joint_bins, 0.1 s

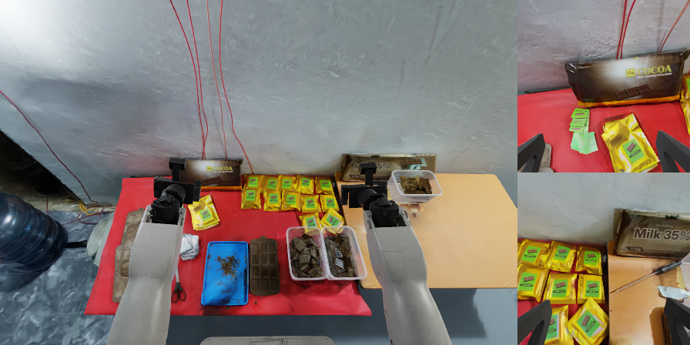R joints 6 -8 -1 98 0 -41 1, 591 -291 299, 78 -7 -62, 1 -99 13, 90. L joints -5 9 0 -97 0 39 0, 603 288 305, 80 8 -60, -2 -99 -16, 89. Torso joints -428. Base. Camera 160 58 1018, 56 -3 -83, -1 -100 2

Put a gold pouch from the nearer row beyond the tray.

128 128 128 128 128 128 128 253 128 128 128 128 128 128 128 252 128 132 128 128
